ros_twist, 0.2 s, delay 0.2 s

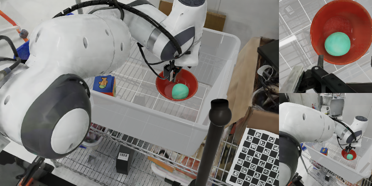R 793 -135 161, 17 3 -99, 92 -36 15, 77. Camera 158 -296 907, 53 27 -80, 45 -89 0

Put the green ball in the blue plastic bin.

twist: {linear: {x: -0.002, y: 0.001, z: 0.002}, angular: {x: -0.02, y: 0.00, z: -0.01}}
gripper: {position: 0.076}
